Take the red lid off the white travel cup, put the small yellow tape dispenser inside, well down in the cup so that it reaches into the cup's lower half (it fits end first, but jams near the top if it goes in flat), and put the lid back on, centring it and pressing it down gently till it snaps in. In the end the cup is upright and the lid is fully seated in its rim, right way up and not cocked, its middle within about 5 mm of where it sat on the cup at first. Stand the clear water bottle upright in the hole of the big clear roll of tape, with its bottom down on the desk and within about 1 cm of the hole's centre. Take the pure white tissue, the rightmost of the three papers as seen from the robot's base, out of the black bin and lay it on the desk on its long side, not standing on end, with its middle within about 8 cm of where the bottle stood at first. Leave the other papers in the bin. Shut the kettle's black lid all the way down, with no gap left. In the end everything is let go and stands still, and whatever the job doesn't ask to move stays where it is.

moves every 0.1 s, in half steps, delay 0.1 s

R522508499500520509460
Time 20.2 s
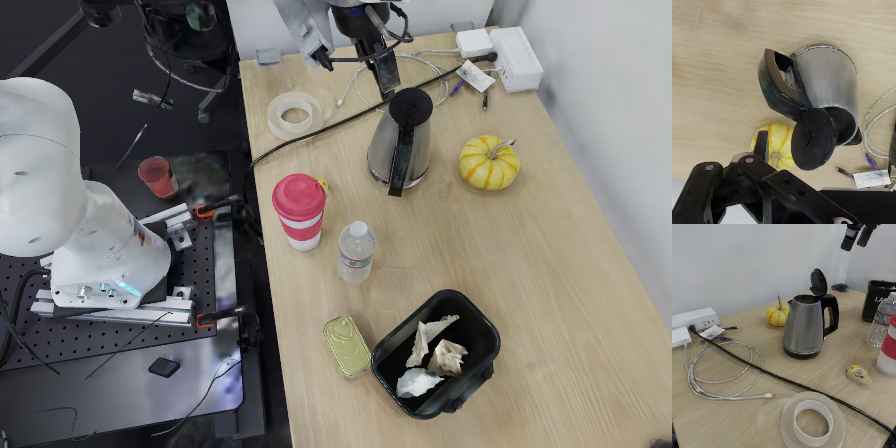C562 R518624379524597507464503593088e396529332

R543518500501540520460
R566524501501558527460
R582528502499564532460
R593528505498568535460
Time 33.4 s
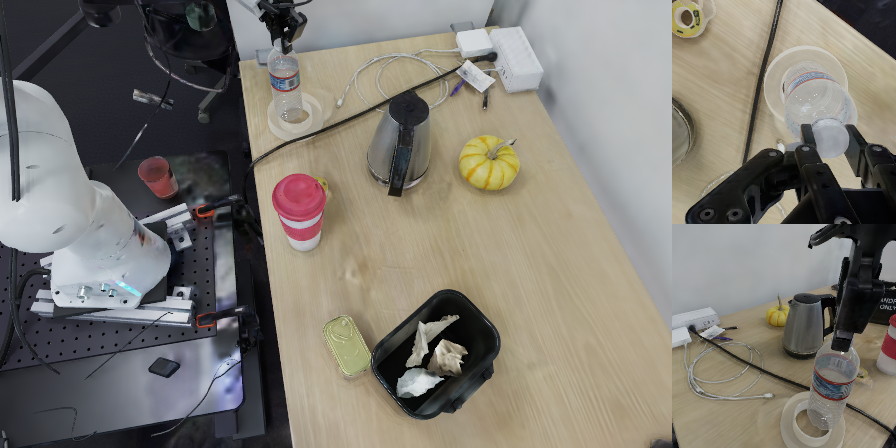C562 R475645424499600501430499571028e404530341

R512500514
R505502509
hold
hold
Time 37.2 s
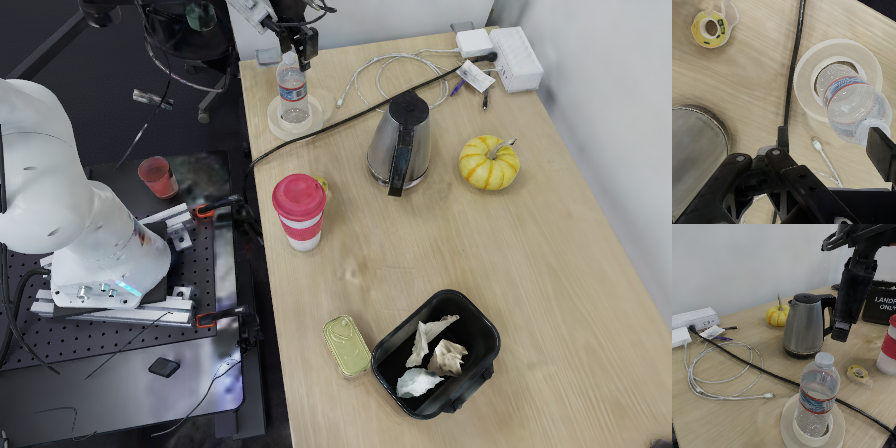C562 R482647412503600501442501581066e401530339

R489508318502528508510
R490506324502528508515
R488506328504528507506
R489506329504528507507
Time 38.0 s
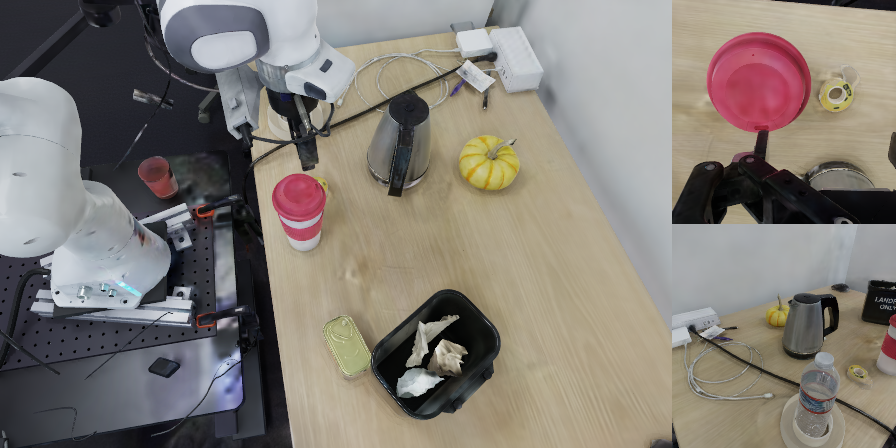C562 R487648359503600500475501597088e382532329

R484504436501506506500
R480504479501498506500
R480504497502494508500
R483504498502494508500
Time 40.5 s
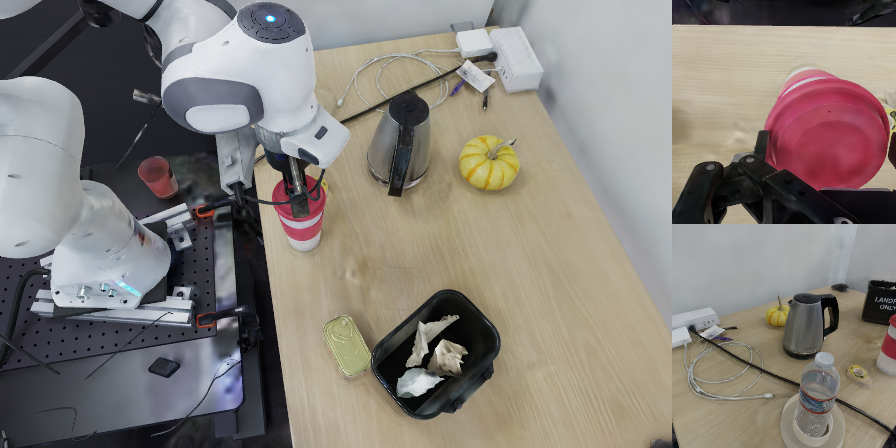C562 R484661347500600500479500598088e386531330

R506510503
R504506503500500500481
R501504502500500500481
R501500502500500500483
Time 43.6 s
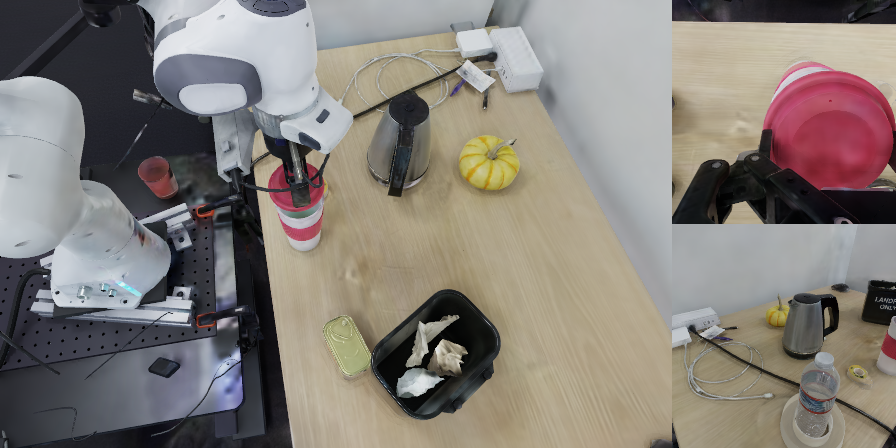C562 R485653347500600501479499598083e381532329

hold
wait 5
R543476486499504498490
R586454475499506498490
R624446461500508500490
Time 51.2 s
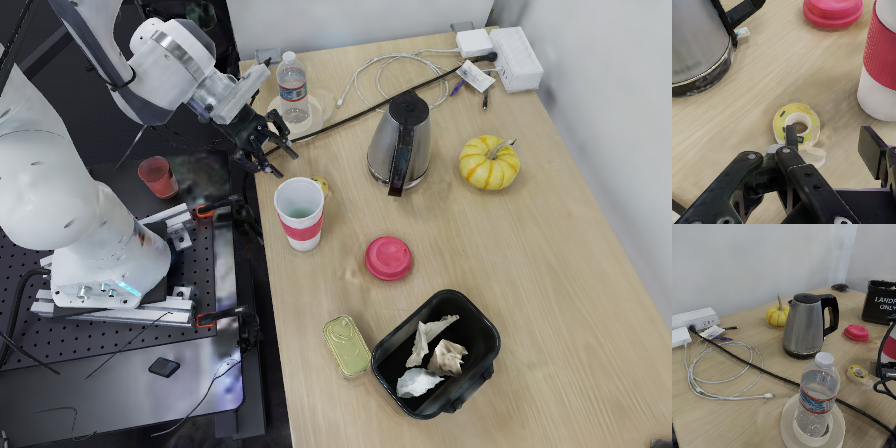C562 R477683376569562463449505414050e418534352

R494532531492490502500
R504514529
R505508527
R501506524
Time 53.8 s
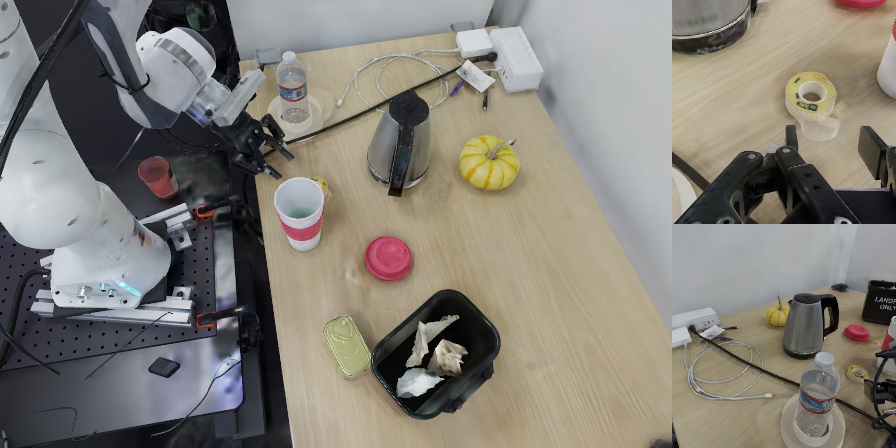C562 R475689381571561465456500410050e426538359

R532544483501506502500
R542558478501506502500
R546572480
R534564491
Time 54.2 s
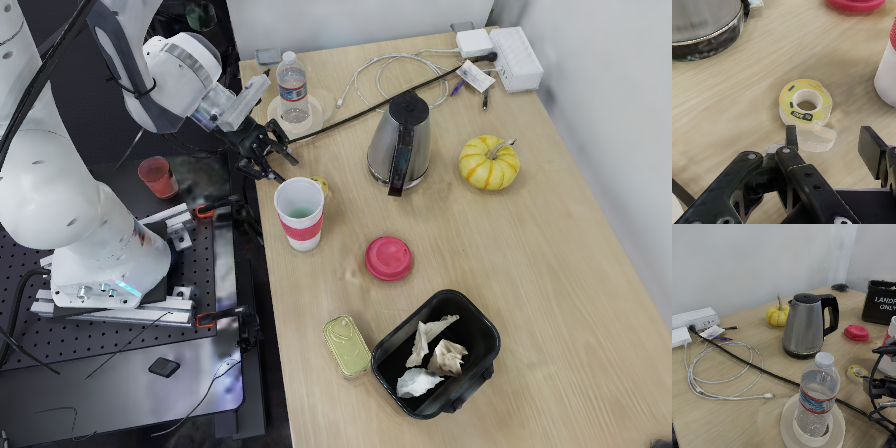C562 R479691378570561464455499411050e428539359

R522552502
R514538509
R511528512
R510524510
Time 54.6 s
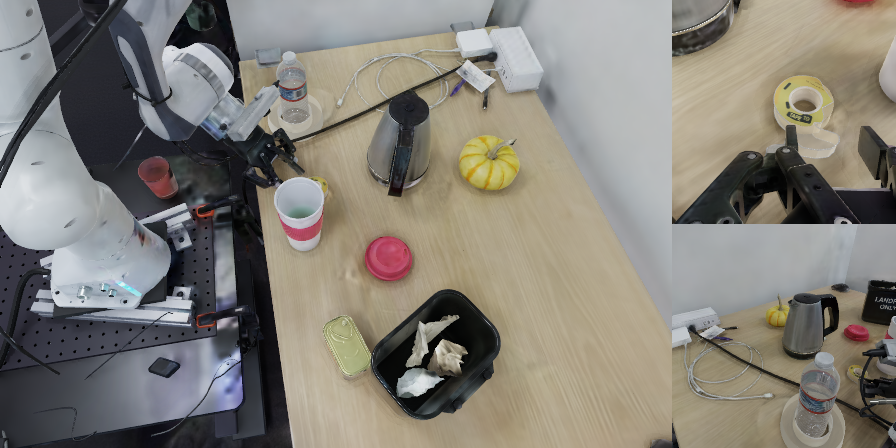C562 R481695376569562463453499412050e434542361

R508522507
R505518502500502500460
R504514500500502500460
R502506499500500500460
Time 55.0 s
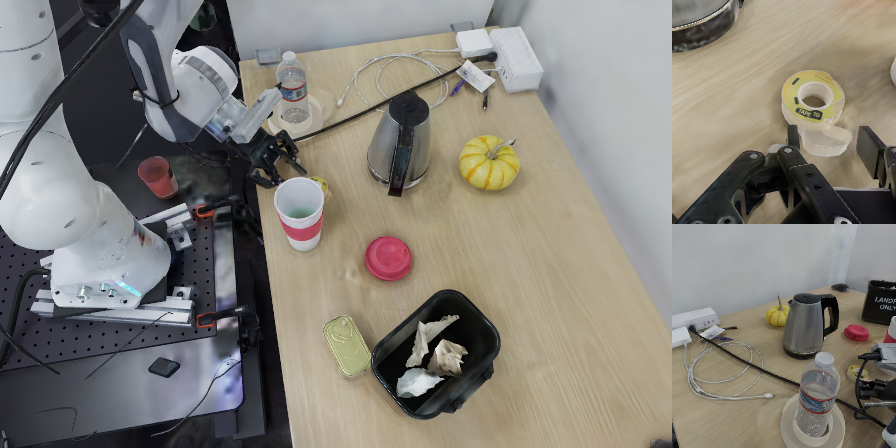C562 R482698377569562463453500412043e437544363

R502500499500500500462
R497500499501500502463
R497500499501500502464
R497500499501500502464
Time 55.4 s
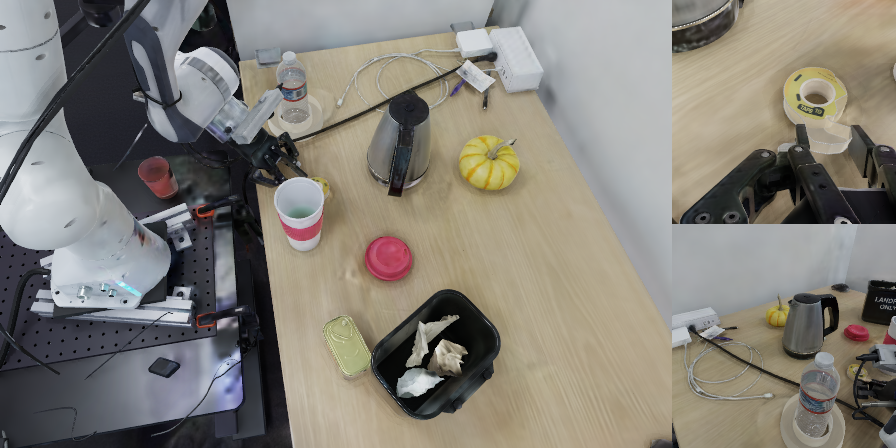C562 R483698377570561463453500412036e437544362

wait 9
R500448496506506508490
R503394494514510513490
R510344485528522523490
R521300475540528529490
R528278467548534531490
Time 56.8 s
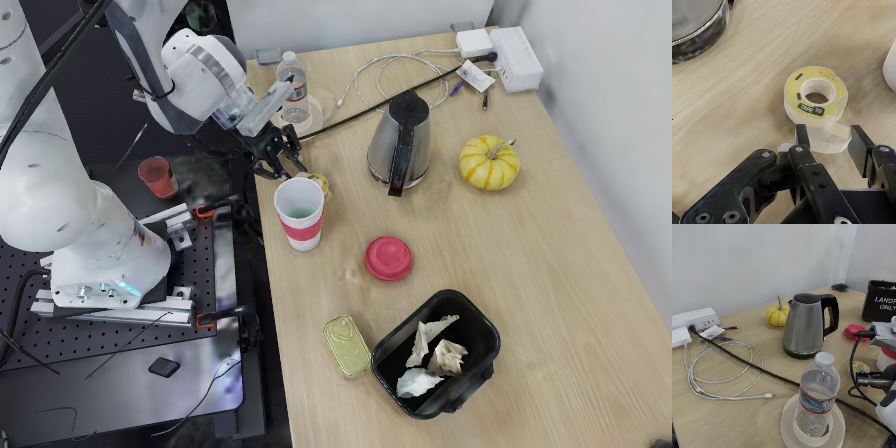C562 R482691377557573463444501417036e427538353

R534266466553536528490
R531266468558536528490e260492317
R514280470561536533490e310516322
R497300470563536541490e361530336
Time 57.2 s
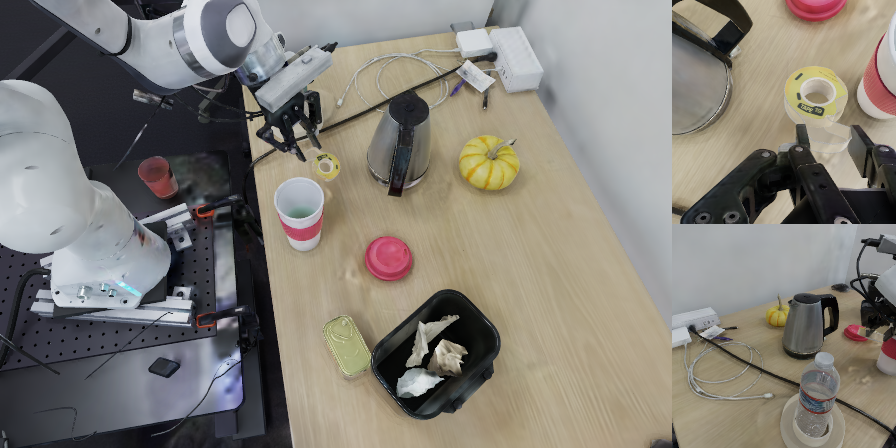C562 R491662373537589472426510433036e398530332

R487318466561534547490
R475376445560532550490
R466428427559532552490
R441500409558532553490
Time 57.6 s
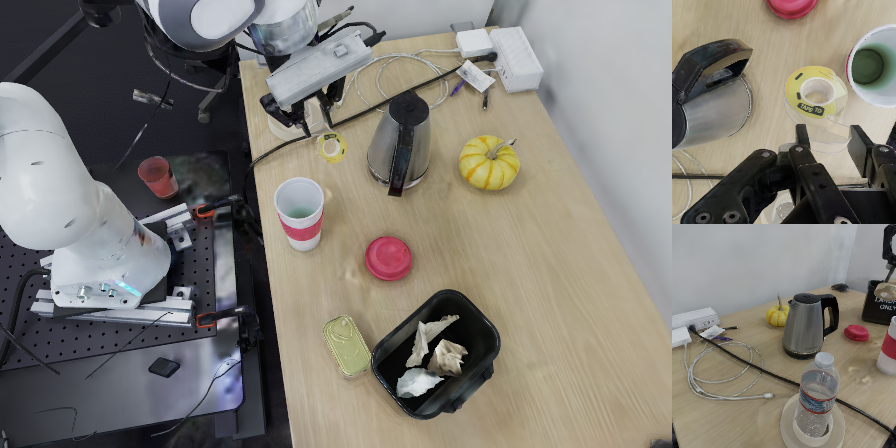C562 R494636363516599498411514457036e382534313

R418546405559530555490
R424546443542518541490
R439528483527506526490
R453506518515496515490
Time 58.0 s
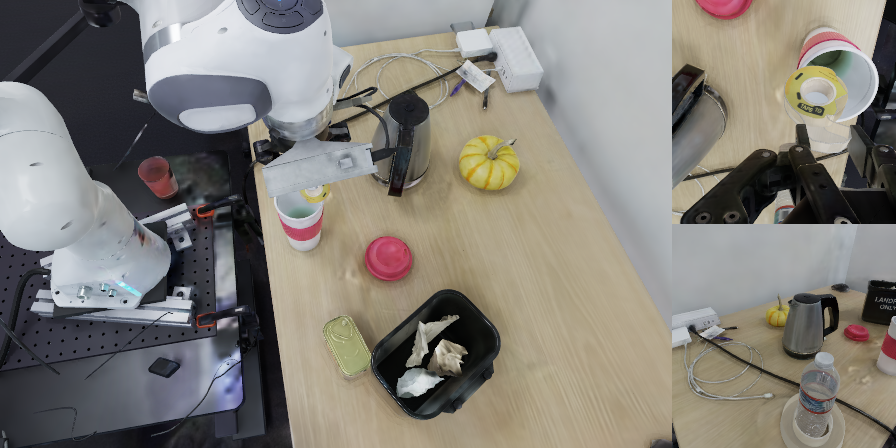C562 R489640347498598522403503477036e380536305

R461496532508490511490
R464494530507490510490
R472494524506490506490
R481494515502494504490
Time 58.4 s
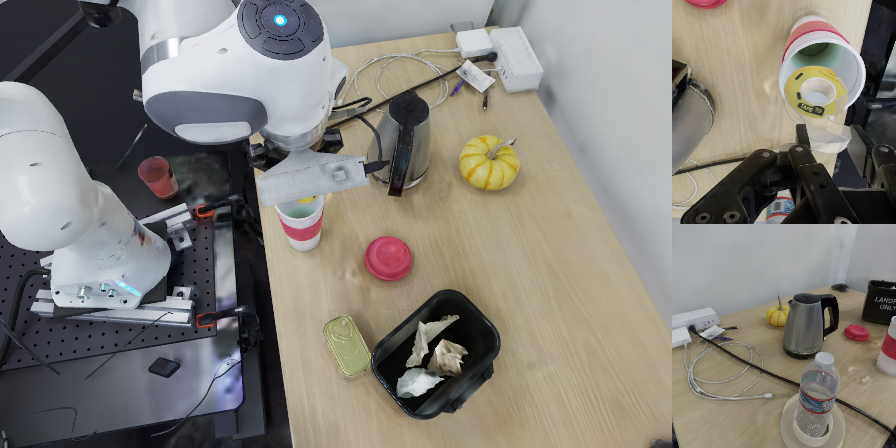C562 R486641348494596526403500477036e379537304

R490496507
R496498502
hold
hold
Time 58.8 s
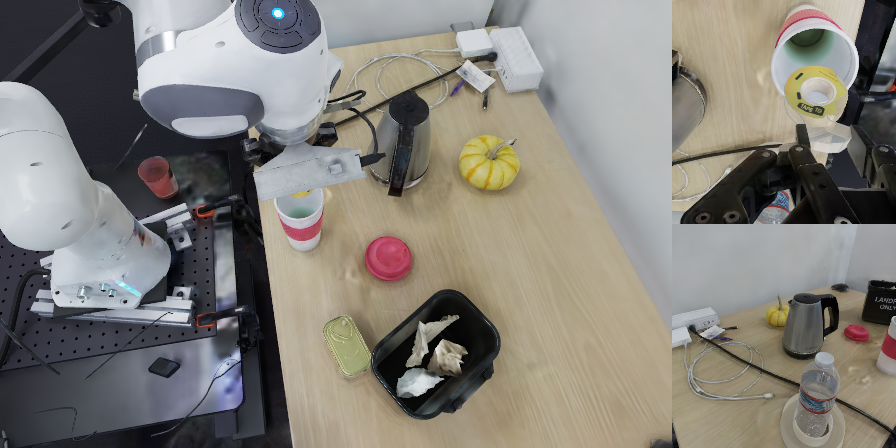C562 R484640350492596526403499474036e378537304

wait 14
R504526500
R505552502
R508568502
R508574502
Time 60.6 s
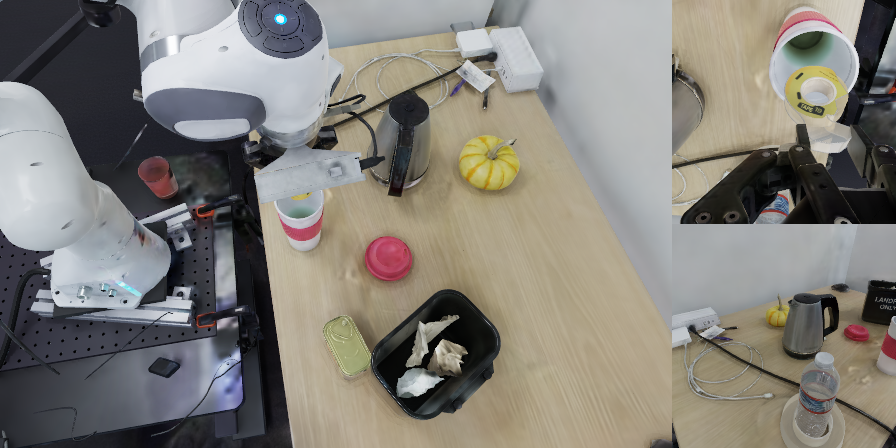C562 R484643350492596525403499475035e380536305

R509566504
R508554507
R508546507
R506544508505498497490
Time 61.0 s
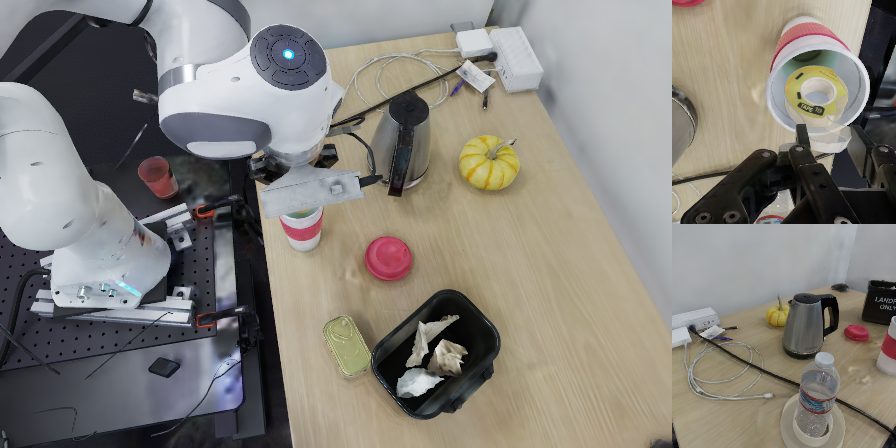C562 R484652349491597524403497475035e385534307

R506542508505498497490
R506544508505498497490
R506544508
R506544506
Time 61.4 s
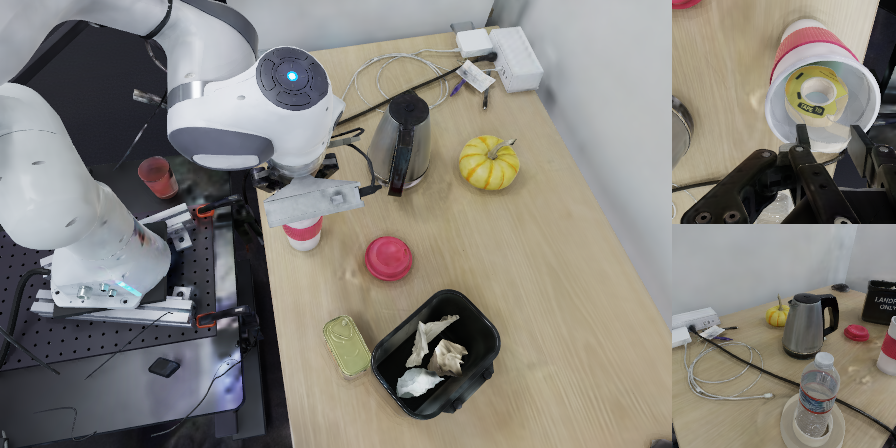C562 R484658349491596525403497475035e390533309

R506544506
R506544506
R506542506
R505540504
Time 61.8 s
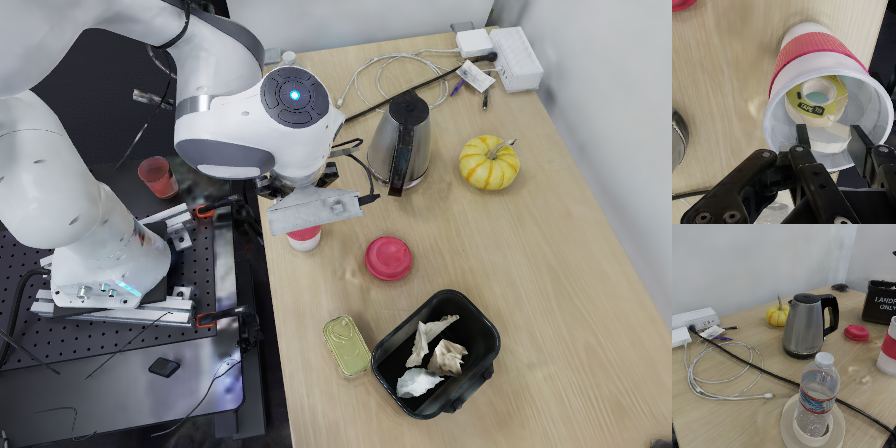C562 R484664349491596525403497475035e395532310

R505538504
R504536503
R505526504
R505516504
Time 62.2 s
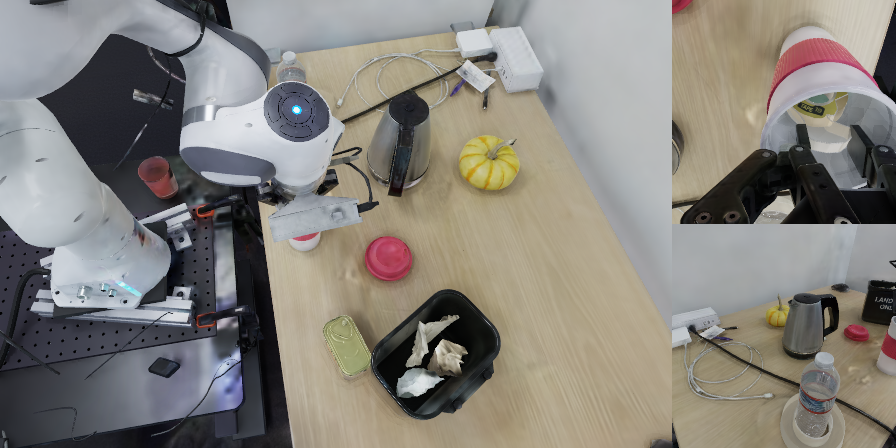C562 R484669349491596526403497475035e400531312

R505508504
R505504504
R505500504503498496514
R505498504503498496505
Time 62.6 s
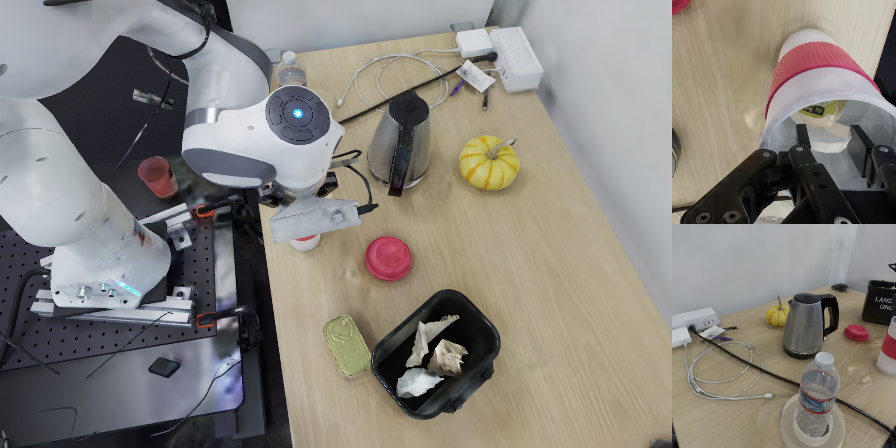C562 R484670349490596525403497475035e401531313

R503498505503500496505
R503498505
R500500504
R500500504
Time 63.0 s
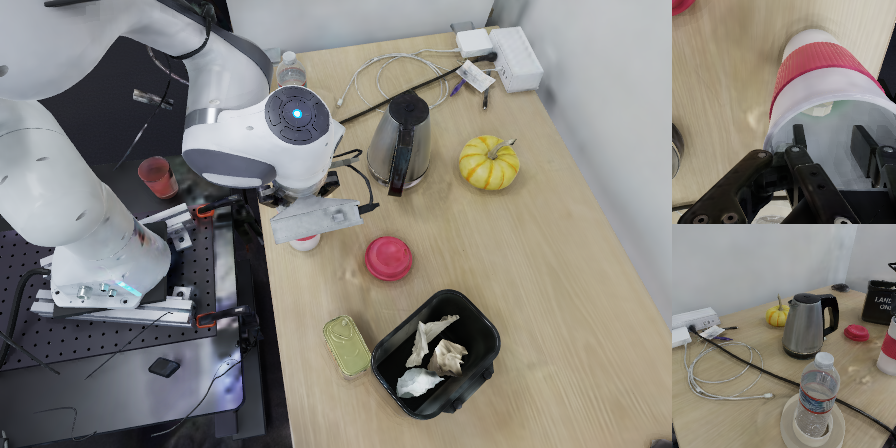C562 R484670349491596525403498474040e401531313

R499500503
hold
hold
hold
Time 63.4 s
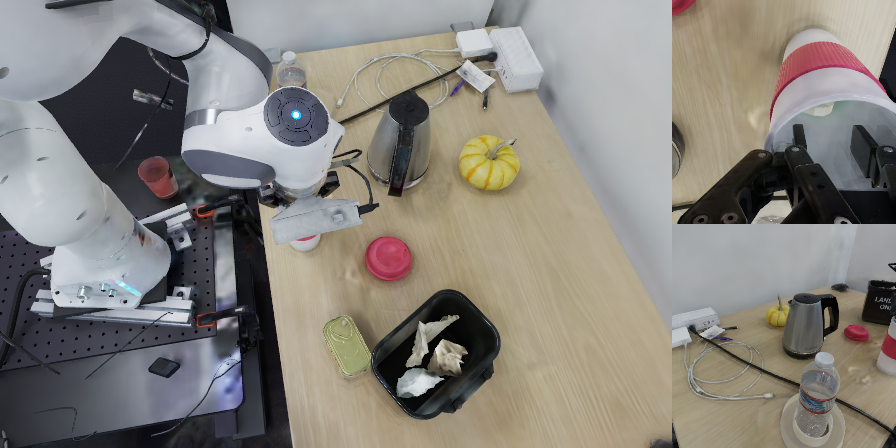C562 R484671350492596526403499475040e401531313

R499498503
R499496503
R499496503
R499496503
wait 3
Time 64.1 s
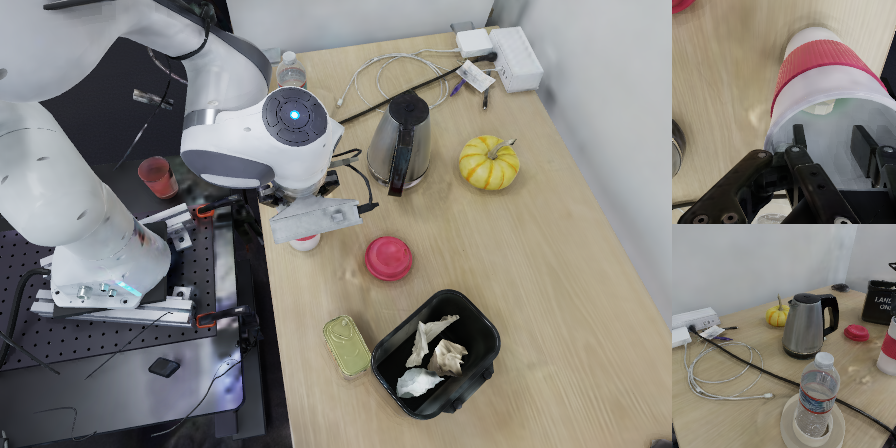C562 R484670350492596526403499474040e401531312

hold
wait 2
R499464498
R499428498
R516404492496512502505
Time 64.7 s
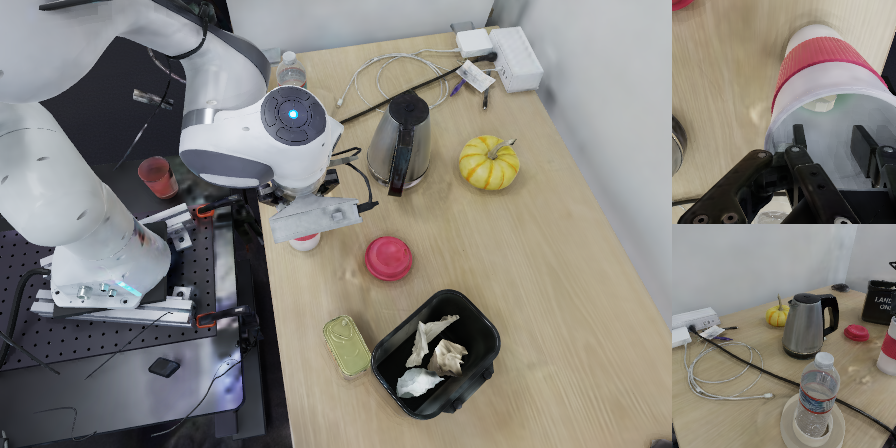C562 R484669351492596527403500474040e399531312

R534392482495528503505
R558420469489550506512
R575452458485564510508
R584482453483574516515
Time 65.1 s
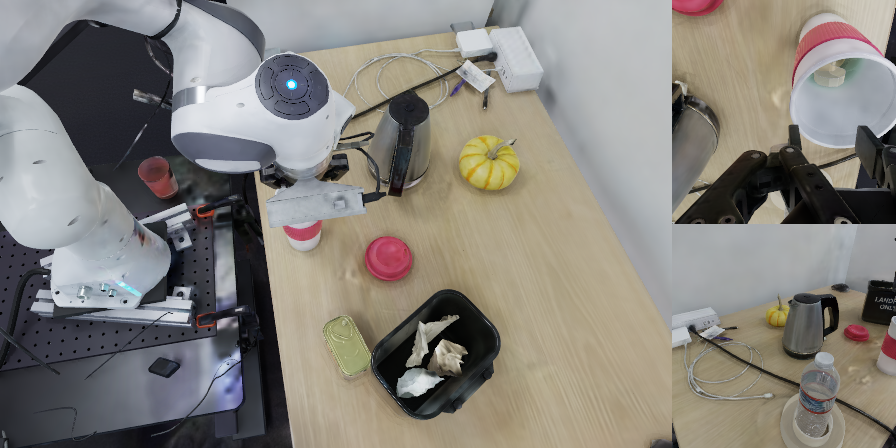C562 R490656350498596529401501489050e392533309

R592500451481578519509
R597514453481580519515
R604522456480582517508
R599542461480582517511
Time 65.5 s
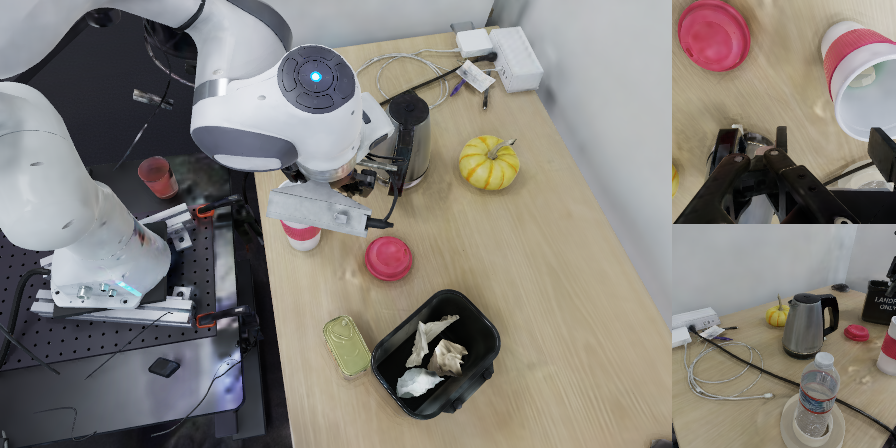C562 R501653344503597525404495527067e396531314

R593558466480584517505
R583576469480584517508
R576588473480584517500
R570596474482584517507
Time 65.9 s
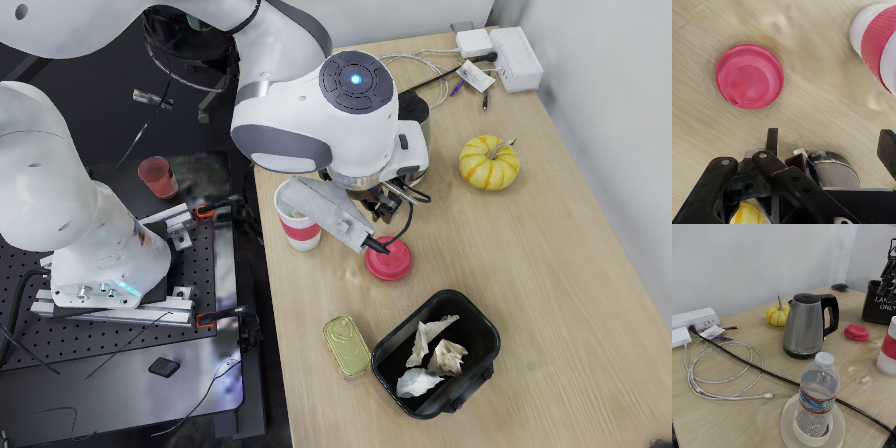C562 R512658340505598518424492564077e409530323

R568602475481584515500
R567608476482582514507
R566612479482582514500
R562614481482582514506
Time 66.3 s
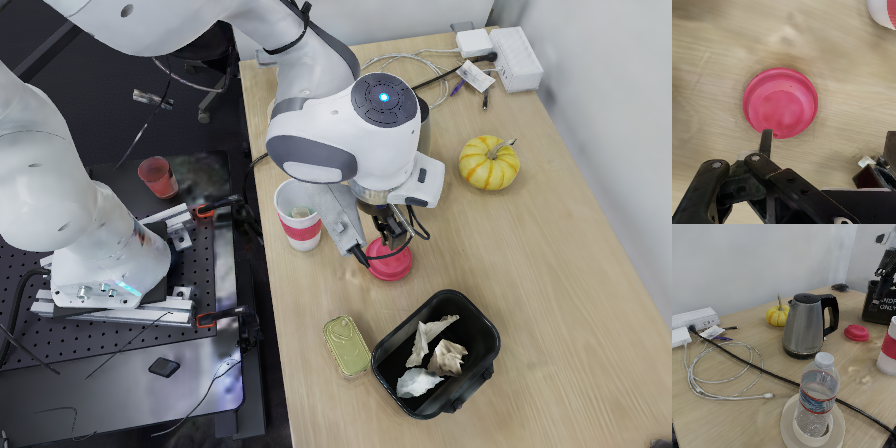C562 R520670337505599510457493590084e424532332

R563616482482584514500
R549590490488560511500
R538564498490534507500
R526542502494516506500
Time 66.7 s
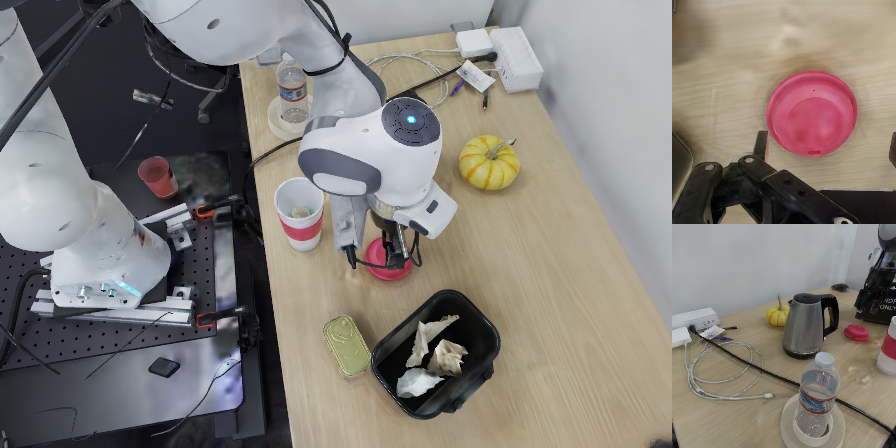C562 R526682333502600503491497600088e437538340

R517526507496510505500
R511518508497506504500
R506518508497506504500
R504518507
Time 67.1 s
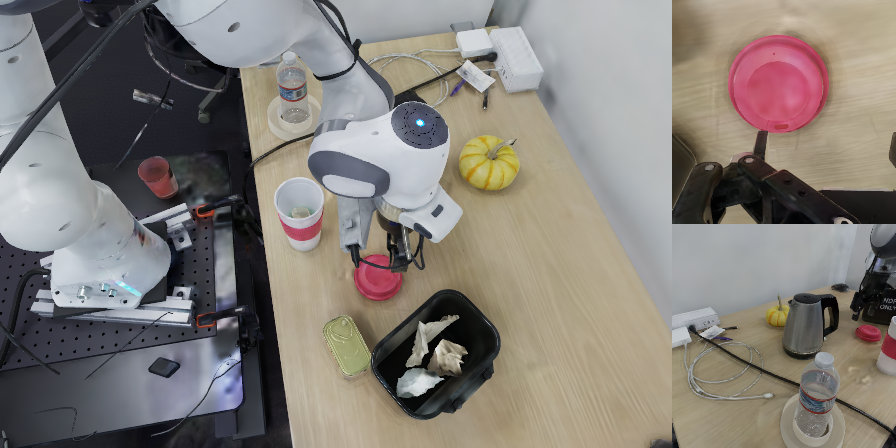C562 R528684333502600502496498600088e441540342

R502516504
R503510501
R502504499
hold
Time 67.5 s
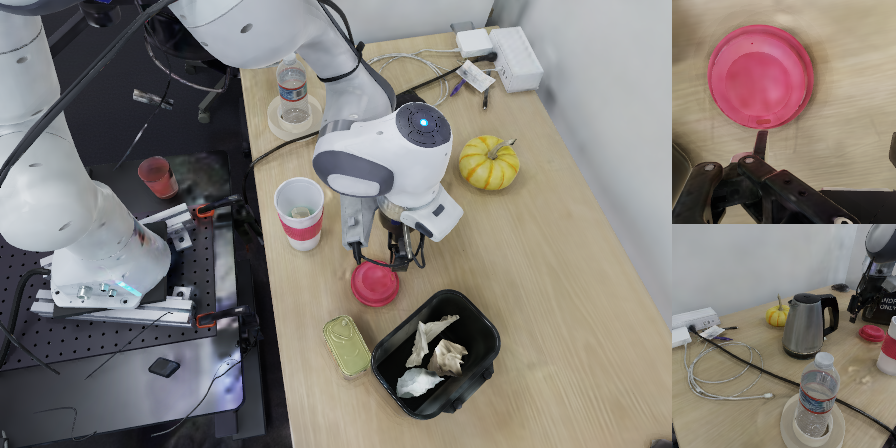C562 R529686334501600500497500600088e443541344

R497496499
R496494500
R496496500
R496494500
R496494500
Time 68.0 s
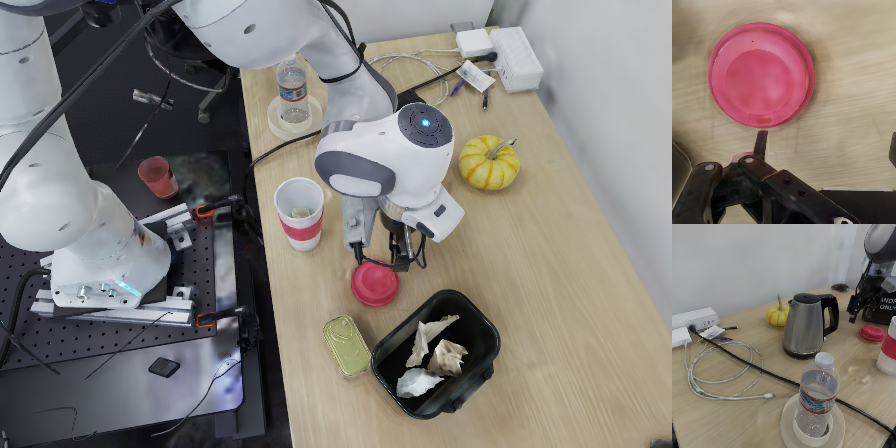C562 R529687334500600500497500600088e444542344

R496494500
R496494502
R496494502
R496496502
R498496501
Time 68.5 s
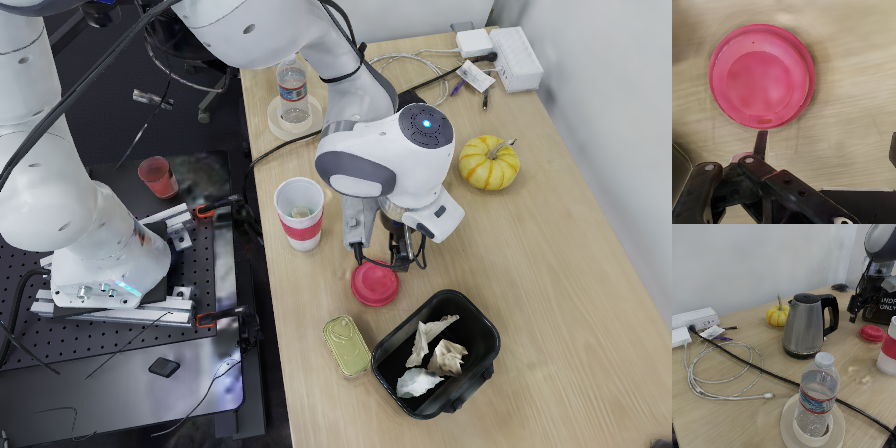C562 R529686334500600501498499600088e443542344

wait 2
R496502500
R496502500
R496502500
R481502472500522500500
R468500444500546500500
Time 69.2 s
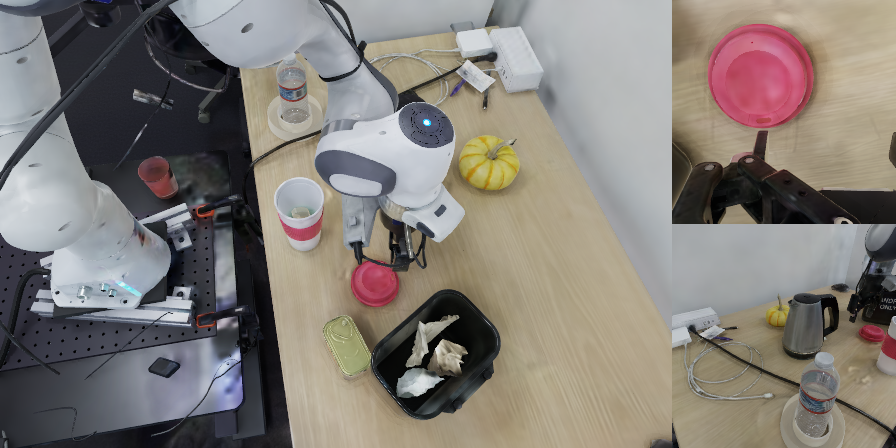C562 R528686334500600501498499600088e443541343

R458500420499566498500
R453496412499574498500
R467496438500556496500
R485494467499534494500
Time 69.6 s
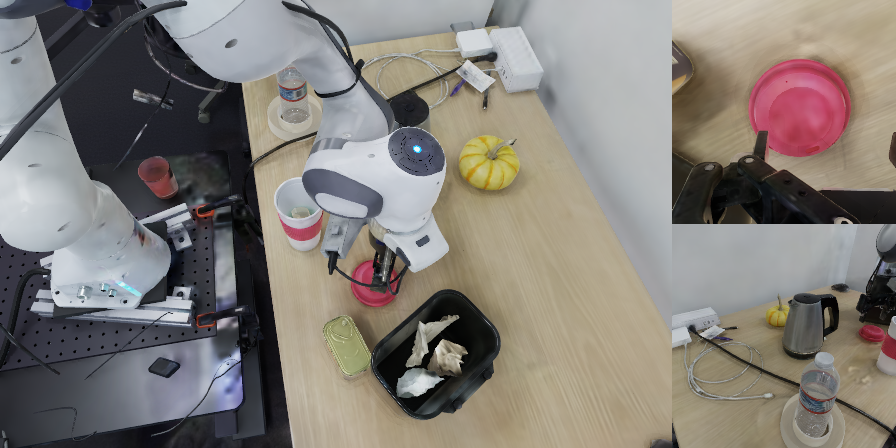C562 R522686323498600501527500596088e442540341

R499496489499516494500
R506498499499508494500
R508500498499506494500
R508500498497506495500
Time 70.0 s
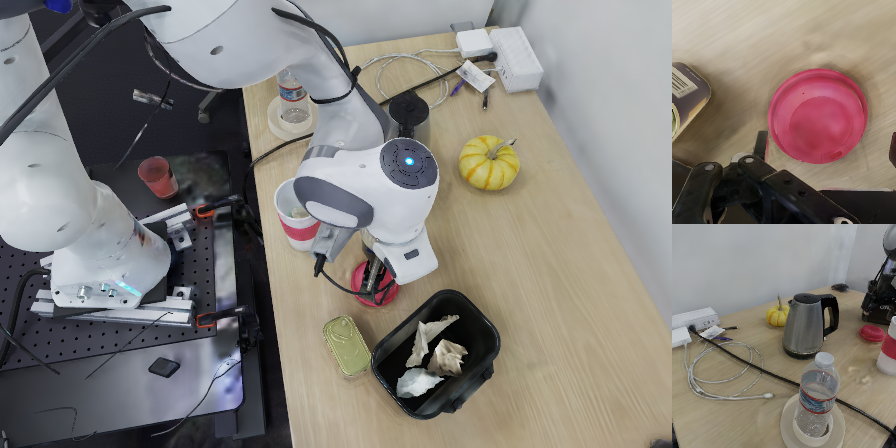C562 R520686321498600502535499594088e440539339

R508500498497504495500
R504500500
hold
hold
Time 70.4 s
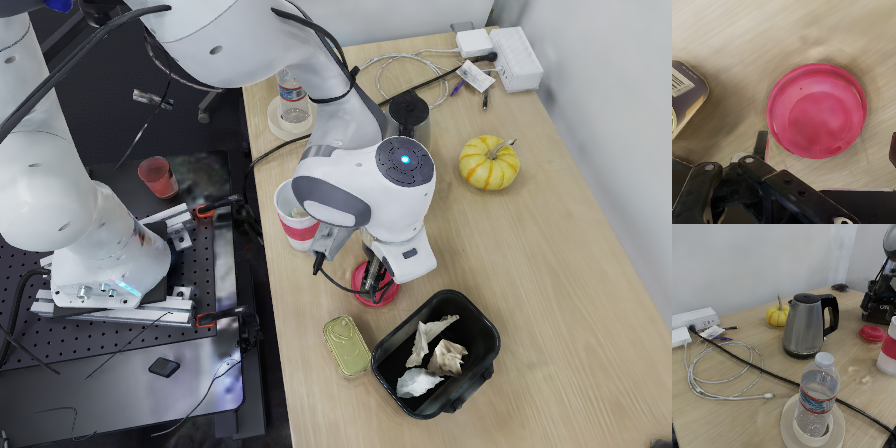C562 R521686321500600501537499593088e440539340

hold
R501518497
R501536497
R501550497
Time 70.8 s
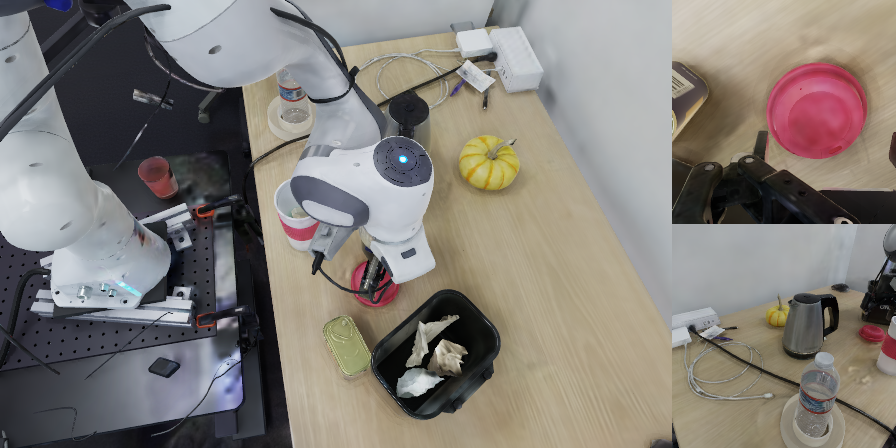C562 R521686321501600501539499592088e440539340

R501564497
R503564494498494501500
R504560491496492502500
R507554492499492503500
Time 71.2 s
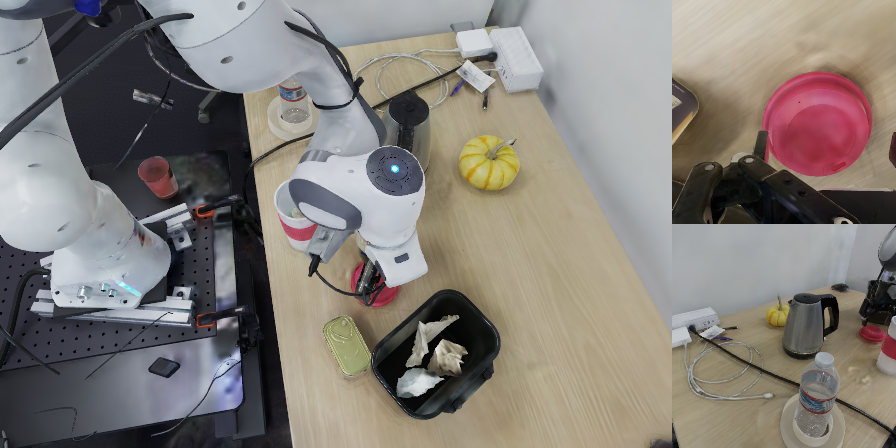C562 R520692322502600501540498592088e444542342

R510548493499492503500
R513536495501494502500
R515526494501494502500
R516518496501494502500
